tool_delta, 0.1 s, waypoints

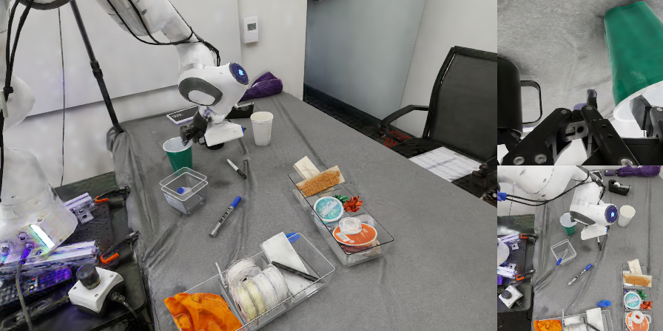R -231 496 890, -56 76 34, -70 -21 -69, 36. Camera 610, -3 57 82, 100 6 0

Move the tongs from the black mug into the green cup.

R491502457501500499501
